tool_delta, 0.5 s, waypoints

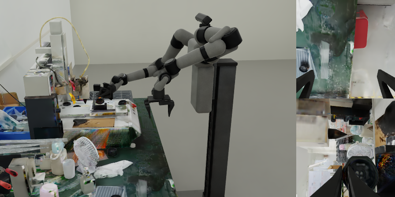R -287 659 1833, -49 13 -86, -1 99 15, 8. L 54 618 1459, 4 100 -1, 99 -4 13, 89. Camera 931, 0 34 94, 100 0 0

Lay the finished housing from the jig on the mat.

R391496538488471446492 L500500500500500500499
